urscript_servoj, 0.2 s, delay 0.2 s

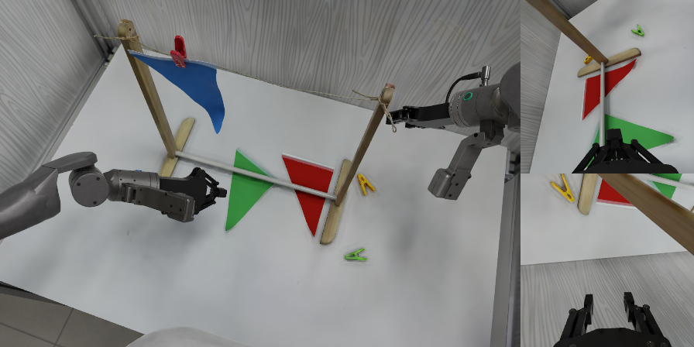R joints 95 33 -105 -65 -50 -52 10, 583 -109 258, 26 45 -85, -33 87 36, 38. L joints -39 79 76 -105 -19 -21 -19, 379 184 147, 39 -77 -50, -85 -9 -52, 0. Camera 134 23 897, 38 13 -92, 31 -95 0
servoj([1.6666, 0.5842, -1.8252, -1.1425, -0.8754, -0.9114, 0.1675]) # right
rq_move(121) # right
servoj([-0.6766, 1.3827, 1.3344, -1.8344, -0.3329, -0.3629, -0.3353]) # left
rq_move(255) # left

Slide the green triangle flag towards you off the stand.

servoj([1.6391, 0.5830, -1.8529, -1.1595, -1.0342, -0.8813, 0.0726]) # right
servoj([-0.6835, 1.3377, 1.3355, -1.7977, -0.3653, -0.3251, -0.3824]) # left
